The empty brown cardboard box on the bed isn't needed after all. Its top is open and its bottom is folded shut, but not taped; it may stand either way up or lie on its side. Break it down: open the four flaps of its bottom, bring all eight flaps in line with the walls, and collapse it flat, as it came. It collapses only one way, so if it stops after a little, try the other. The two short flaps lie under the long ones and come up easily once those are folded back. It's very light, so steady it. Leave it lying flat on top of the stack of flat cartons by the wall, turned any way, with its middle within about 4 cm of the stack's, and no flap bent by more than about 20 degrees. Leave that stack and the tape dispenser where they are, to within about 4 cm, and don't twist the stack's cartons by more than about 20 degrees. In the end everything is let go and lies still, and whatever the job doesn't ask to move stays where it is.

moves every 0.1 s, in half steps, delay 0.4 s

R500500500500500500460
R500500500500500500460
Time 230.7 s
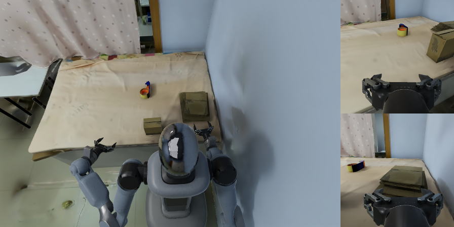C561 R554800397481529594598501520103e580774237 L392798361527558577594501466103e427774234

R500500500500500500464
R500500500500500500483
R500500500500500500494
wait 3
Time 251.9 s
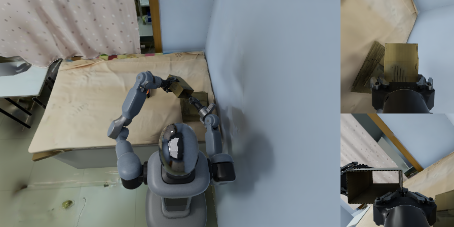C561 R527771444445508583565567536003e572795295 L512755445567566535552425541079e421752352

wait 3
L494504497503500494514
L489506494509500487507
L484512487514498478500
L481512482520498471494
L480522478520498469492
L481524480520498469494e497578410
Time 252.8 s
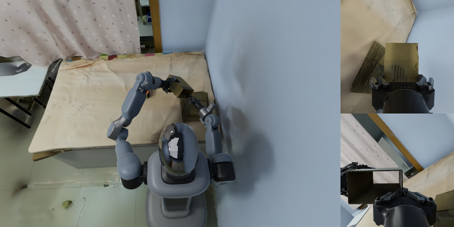C561 R527771443445507583565567537003e572795295 L511756444569562537549422539087e418755348

L483526481520500469493e506572414
L485526481519498467495
L485532485518498469491
L487534485518498469493
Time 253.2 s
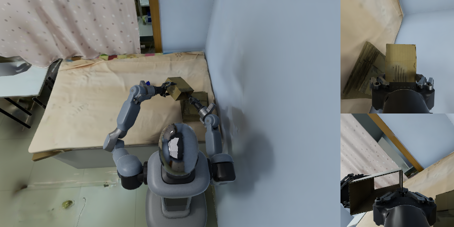C561 R527771443445507583565567537003e572795295 L507759442578542545532410528080e413766335

L490538490516496468483e492520444
L489544492516496468486e473502460
L491544492515498472479
L497540495513500476485
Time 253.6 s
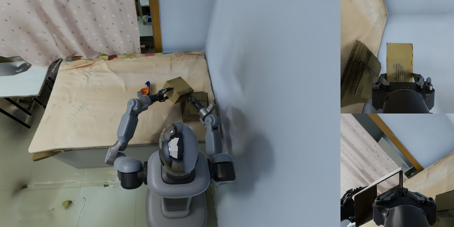C561 R527771443445507583565567537003e572795295 L504763439585516551510401513071e414778318

L498532500510498481491e491494504
L498516502506500491500
L497512504505500493489
L497508504506498489490e491490515
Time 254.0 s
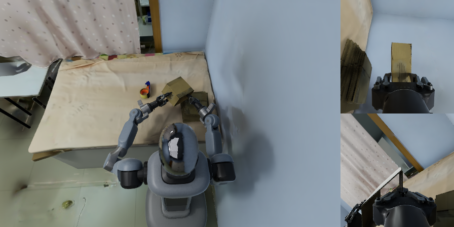C561 R527771444445507583565567537003e572795295 L503770437584490553488401500050e413781310

L501512504504498489493e486484518
L502508502506500491500
L499508504506500491500
L499508504506500491500e498490522
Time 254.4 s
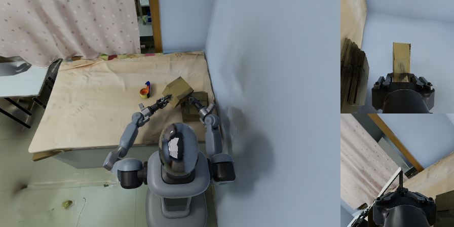C561 R527770443445507583564567537003e572795295 L503774437583480552480402494039e412780311

L499506504505500493500e487482524
L499504504
L497500506
L497498504
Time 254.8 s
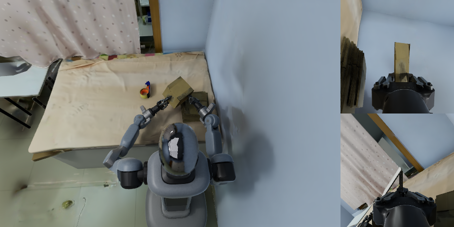C561 R527770444445507583565567537003e572795295 L503777436580470551471405490034e412779314

L497496504
L497498504
hold
hold
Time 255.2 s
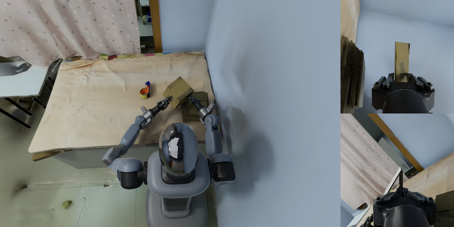C561 R527770444445507583565567537003e572795295 L504777436580469551471405489034e411777316

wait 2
R500500500500500500514
R500500500500500500510
R500500500500500500507
hold
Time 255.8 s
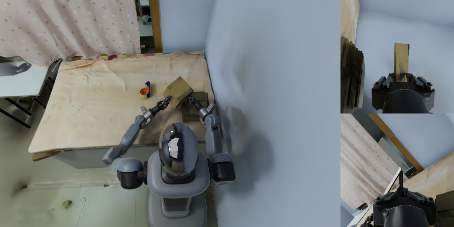C561 R527770444445507583565567537003e572795295 L503777437580469551471405488034e411777316

hold
hold
hold
hold
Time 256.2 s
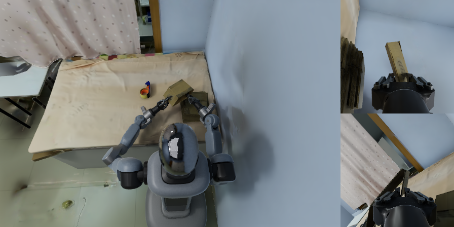C561 R527770444445507583565567537012e572795295 L503777437580469551470405488034e411777316

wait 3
L485502526
L468504549
L463504556
L463508556498498502486e491462555
L466510552498498502486e484448562
